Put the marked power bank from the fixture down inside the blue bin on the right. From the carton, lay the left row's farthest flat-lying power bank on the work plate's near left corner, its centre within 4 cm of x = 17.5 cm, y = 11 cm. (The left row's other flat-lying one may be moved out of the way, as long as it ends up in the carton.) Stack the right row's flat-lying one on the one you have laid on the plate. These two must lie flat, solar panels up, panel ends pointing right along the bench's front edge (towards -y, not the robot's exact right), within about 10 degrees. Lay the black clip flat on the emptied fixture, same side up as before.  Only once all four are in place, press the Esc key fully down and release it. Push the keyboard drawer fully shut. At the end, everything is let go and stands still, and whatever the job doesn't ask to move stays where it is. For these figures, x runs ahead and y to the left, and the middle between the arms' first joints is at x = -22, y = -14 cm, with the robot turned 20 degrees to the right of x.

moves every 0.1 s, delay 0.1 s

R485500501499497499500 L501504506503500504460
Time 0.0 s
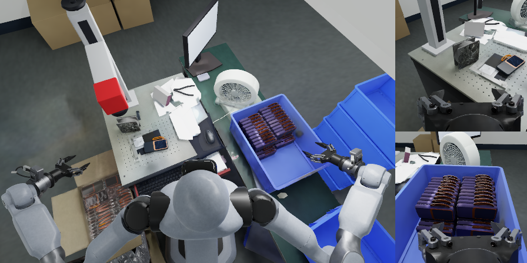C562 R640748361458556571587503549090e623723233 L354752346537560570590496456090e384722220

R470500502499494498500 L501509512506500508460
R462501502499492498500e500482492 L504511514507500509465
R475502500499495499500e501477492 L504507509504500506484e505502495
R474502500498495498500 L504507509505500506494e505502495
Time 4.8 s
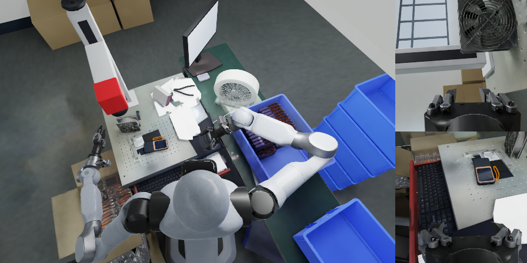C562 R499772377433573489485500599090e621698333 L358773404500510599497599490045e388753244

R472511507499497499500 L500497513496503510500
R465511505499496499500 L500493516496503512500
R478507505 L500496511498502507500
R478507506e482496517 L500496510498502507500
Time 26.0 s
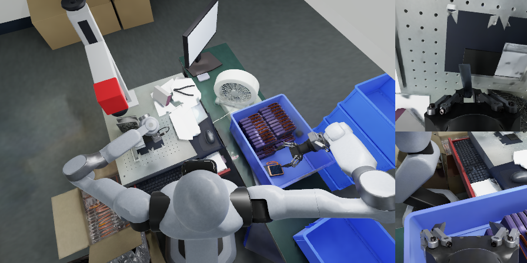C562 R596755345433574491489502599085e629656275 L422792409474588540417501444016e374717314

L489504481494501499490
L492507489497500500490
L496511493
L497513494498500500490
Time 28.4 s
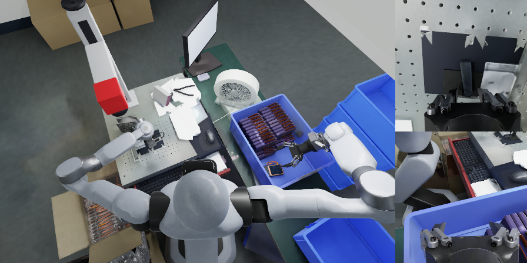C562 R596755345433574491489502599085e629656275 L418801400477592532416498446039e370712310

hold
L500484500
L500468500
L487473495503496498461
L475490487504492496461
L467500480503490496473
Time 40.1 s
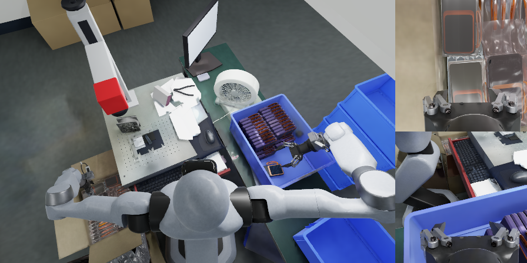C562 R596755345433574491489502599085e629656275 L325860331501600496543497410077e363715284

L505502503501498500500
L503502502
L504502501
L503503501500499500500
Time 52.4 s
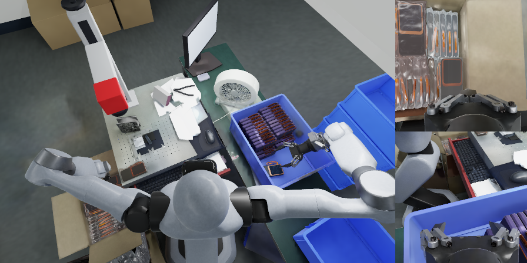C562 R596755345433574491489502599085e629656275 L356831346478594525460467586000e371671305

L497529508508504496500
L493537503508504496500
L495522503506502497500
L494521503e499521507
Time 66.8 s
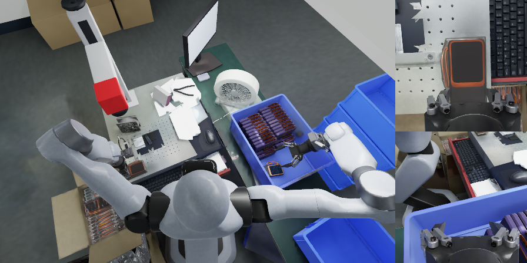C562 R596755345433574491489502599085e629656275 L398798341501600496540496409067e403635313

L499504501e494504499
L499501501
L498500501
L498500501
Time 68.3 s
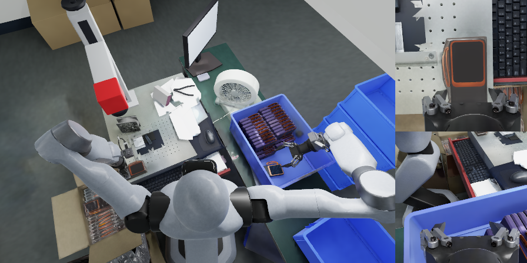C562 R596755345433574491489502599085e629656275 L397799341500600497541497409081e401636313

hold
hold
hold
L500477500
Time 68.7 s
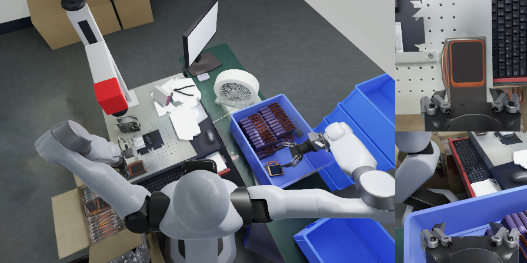C562 R596755345433574491489502599085e629656275 L397799341500600497541497409083e402635312

L500454500
L506467490506499499460
L513491476511498497460e491488456
L521504462511498495460e483496459
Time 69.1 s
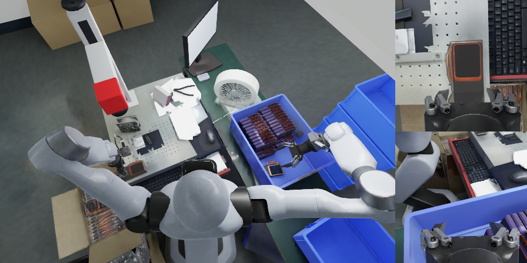C562 R596755345433574491489502599085e629656275 L398787339501600503541503409063e406627301

L521505465512497495460
L518513469512497494460
L516522474514497494471
L512530481514496494488
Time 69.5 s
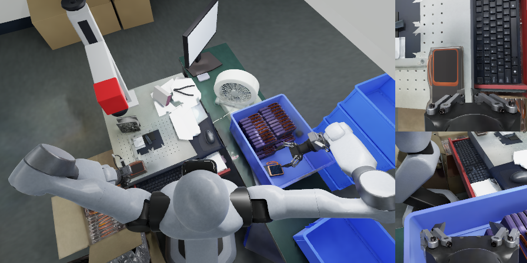C562 R596755345433574491489502599085e629656275 L405791329506597524543519412006e398629289

L510534483512496494500
L504522489506498497500
L500520493503498498500
L500522501505499499500
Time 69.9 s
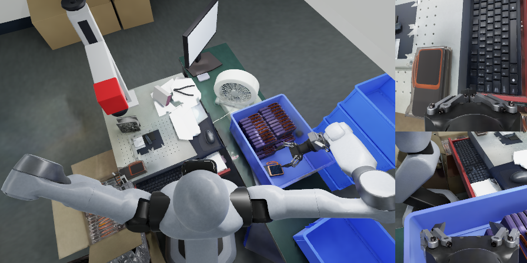C562 R596755345433574491489502599085e629656275 L408801325510592539547530417000e382644289

L500524499504499498500
L499513499
L497510501
L499511503
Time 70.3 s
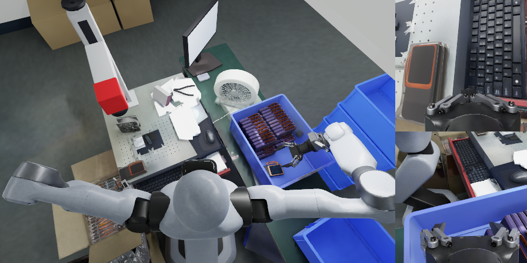C562 R596755345433574491489502599085e629656275 L408807325512590543548533419000e374654287

L499511504
L499509503
L499507503
L500507502
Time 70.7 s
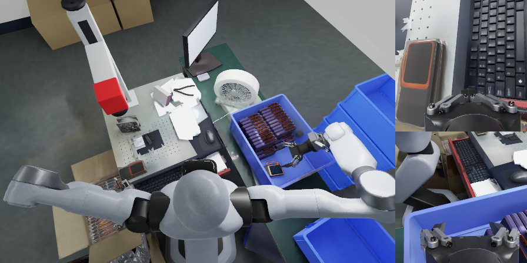C562 R596755345433574491489502599085e629656275 L408811326512589543549533419000e371659286

L499506502
L499506501
L499506502
L500505501
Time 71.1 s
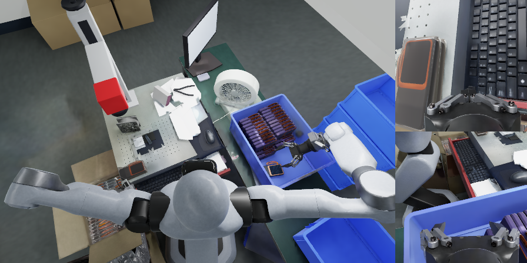C562 R596755345433574491489502599085e629656275 L408813327512589543549533419000e370661286

L500502501
hold
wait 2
L501503499
L501505498
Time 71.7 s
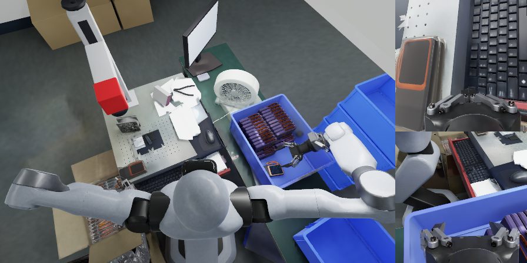C562 R596755345433574491489502599085e629656275 L408814327512589543548533419000e369663285

L502505498
L501505499500500501500
L501505500
L501505501
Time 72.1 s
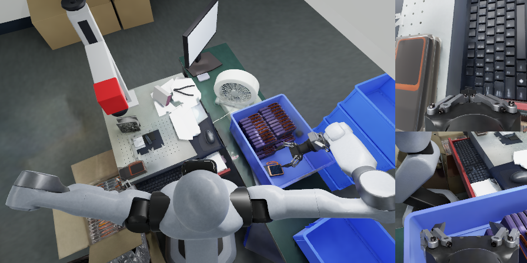C562 R596755345433574491489502599085e629656275 L408816326511590543548533419000e368665285

L500503501
L500503500
L500504500
L500504500
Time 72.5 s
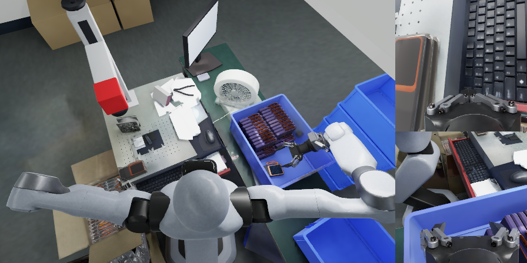C562 R596755345433574491489502599085e629656275 L409818327511590543548533419000e367667284

L499503501
L500502500
L500503500
L500503500
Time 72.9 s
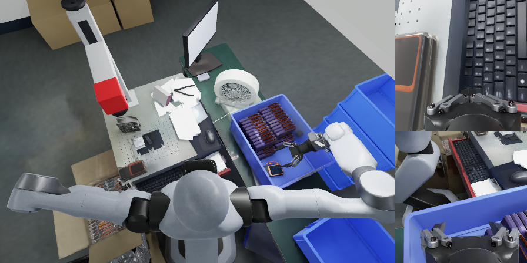C562 R596755345433574491489502599085e629656275 L409819327511590543548533419000e367668284

L500500500
L500500500
L500499500
L500498499
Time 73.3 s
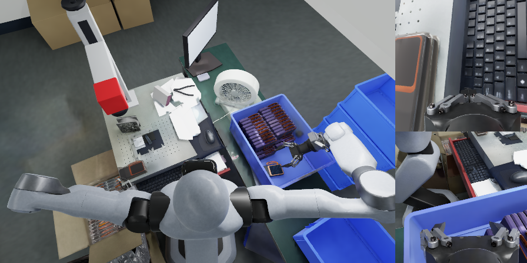C562 R596755345433574491489502599085e629656275 L408819327511590543548533419000e367668284

hold
L500490499
L500481500
L500479500
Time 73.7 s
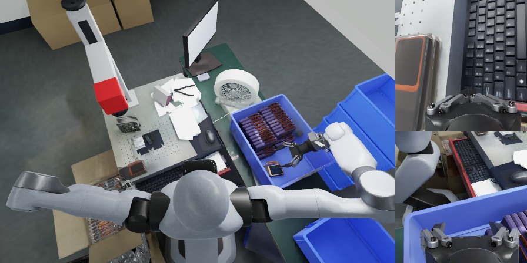C562 R596755345433574491489502599085e629656275 L408816327511590543548533419000e368665285

L501481500
L501489500
L501496500
hold
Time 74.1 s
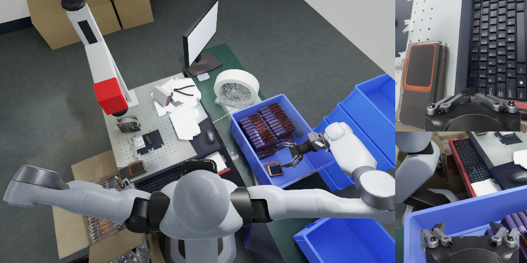C562 R596755345433574491489502599085e629656275 L408810327511590543548533419000e372658287

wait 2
L506499486501500499500
L511499472502500498500
L514501463500500497500
L514502463500500496500
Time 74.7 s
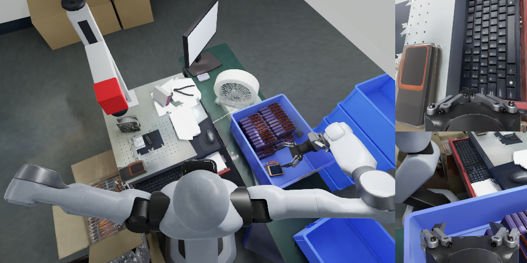C562 R596755345433574491489502599085e629656275 L411809321512588545548535419000e372659287

L514501463500499496500
L513501462499499496500
L515501463500500496500
L514501463500500497500
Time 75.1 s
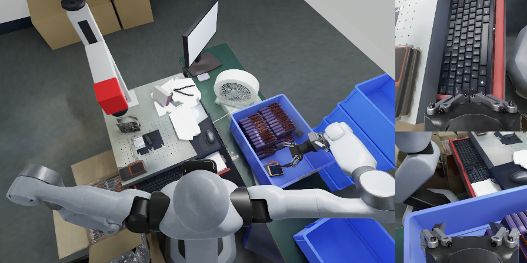C562 R596755345433574491489502599085e629656275 L418809306518586547550534420000e369665288

L512502463499499497500
L511508465500499497500
L511514466500500497500
L508514471
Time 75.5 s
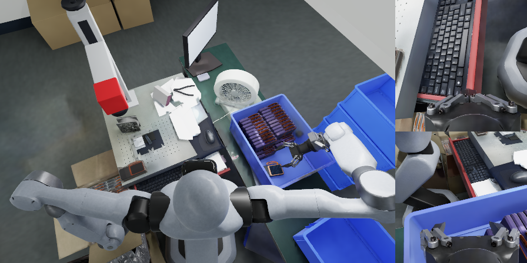C562 R596755345433574491489502599085e629656275 L423810295521585548552532421000e366673286

L501522490
L497531505
L496522510
L494508515
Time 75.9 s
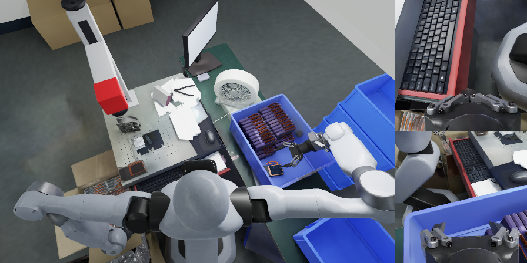C562 R596755345433574491489502599085e629656275 L424819291522585547552531420000e363682280

L492502520
L488500530
L486499535
L488498532503500500500e503490509
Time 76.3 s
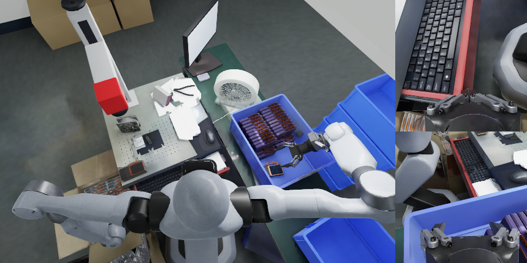C562 R596755345433574491489502599085e629656275 L421821298523586545552528420000e363680281

L488498533504500500500e503491509
L487500532
L487499530
L485498534502501502500
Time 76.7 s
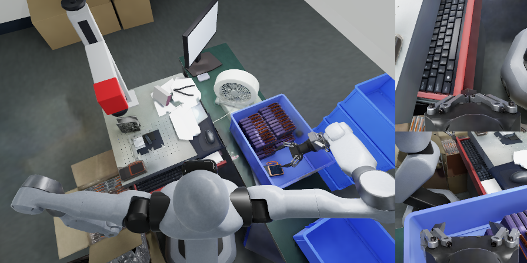C562 R596755345433574491489502599085e629656275 L417821309523585547553529420000e365675284

L486499533
L486498533
L490498523503500501500
L492499518
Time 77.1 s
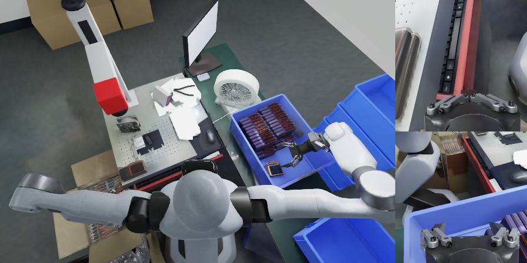C562 R596755345433574491489502599085e629656275 L412821319523585547552530420000e366672284

L493500516
L491499519
L492498518
L493498515
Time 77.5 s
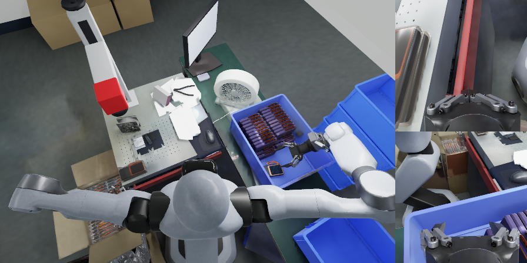C562 R596755345433574491489502599085e629656275 L411821323523585547553530420000e366671284

L494498512
L494499511
L494499511
L494499512
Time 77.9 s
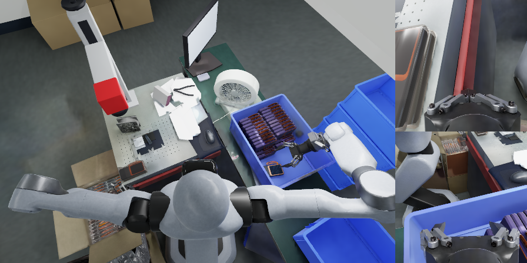C562 R596755345433574491489502599085e629656275 L410821326523585547552530420000e366671283

L494498513
L493498513
L493497512503500501500
L493497512503500502500
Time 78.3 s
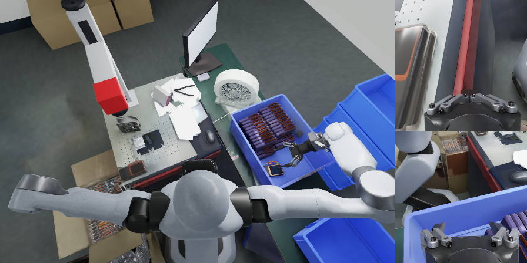C562 R596755345433574491489502599085e629656275 L410821326524586546552528420000e366671283

L493497512503500502500
L493497512503500502500
L493497512503500502500
L493497512503500502500
L493497512503499501500
L493497512503499501500
L493492498503500502540
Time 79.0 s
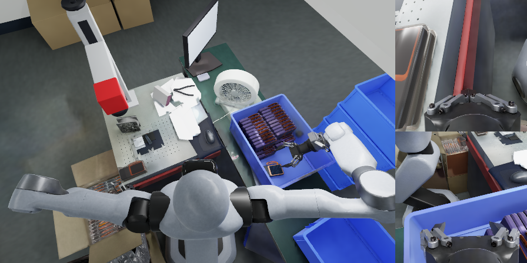C562 R596755345433574491489502599085e629656275 L410821326524586545552528420000e366670284

L493487484503500502540
L493488477502499501540
L484480476501499501540
L477471472500500501540
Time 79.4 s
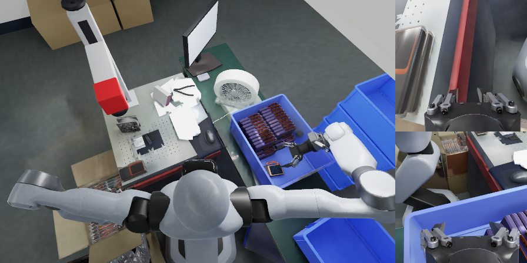C562 R596755345433574491489502599085e629656275 L408816319523584549553531421043e369666287

L474468468499501501540
L474468467498500501525
L483482479499500501511
L494496491
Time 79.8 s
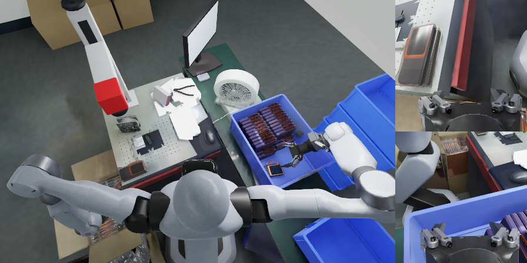C562 R596755345433574491489502599085e629656275 L399803309523584549552532421088e376654293

hold
hold
hold
hold
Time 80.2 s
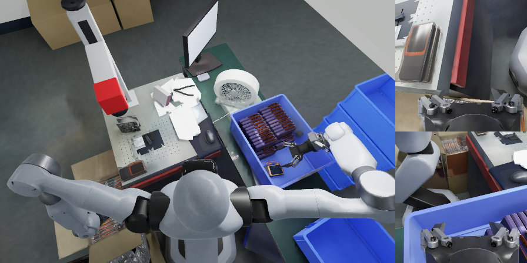C562 R596755345433574491489502599085e629656275 L398803307522585548552532421089e376653294

hold
hold
hold
hold
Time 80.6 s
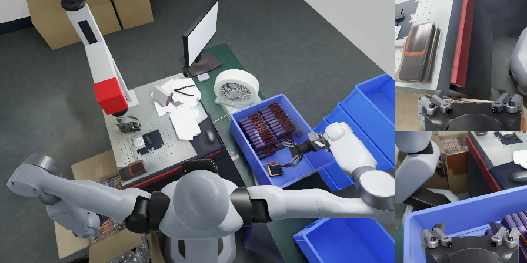C562 R596755345433574491489502599085e629656275 L398803307522585548552532421089e376653294

hold
hold
hold
hold
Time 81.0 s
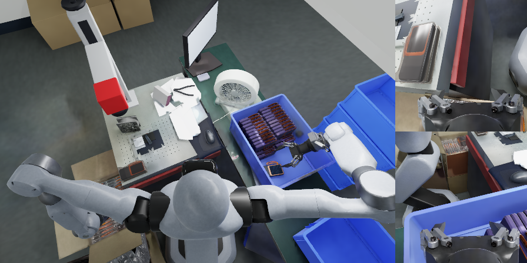C562 R596755345433574491489502599085e629656275 L398803307522585548552532421089e376653294

hold
hold
hold
hold
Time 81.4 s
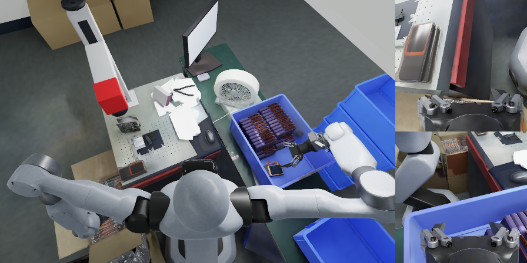C562 R596755345433574491489502599085e629656275 L398803307522585548552532421089e376653294

done
